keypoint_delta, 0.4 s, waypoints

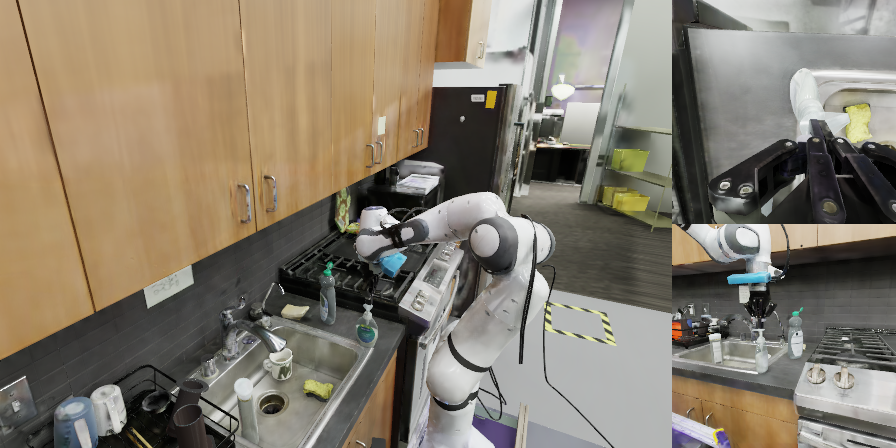R 117 692 1139, -1 100 -1, -45 -2 -89, 0. Camera 880, 0 34 94, 100 0 0

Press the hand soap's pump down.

R494518500499500504498501505
